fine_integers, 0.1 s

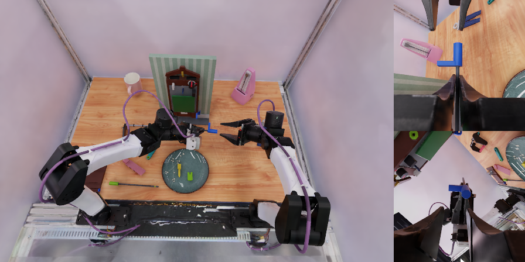R 291 -164 230, 48 77 -42, -71 5 -70, 35. L 298 -79 204, 20 -93 -30, -74 5 -67, 6. Camera -120 -49 917, 50 -1 -86, 1 -100 2
29120,-16436,22950,-16346,11607,825,3459,29784,-7876,20420,10991,-20036,16144,582

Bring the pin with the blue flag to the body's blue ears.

28695,-16111,21524,-16439,11875,1319,3578,29778,-7871,20402,11001,-20040,16126,0
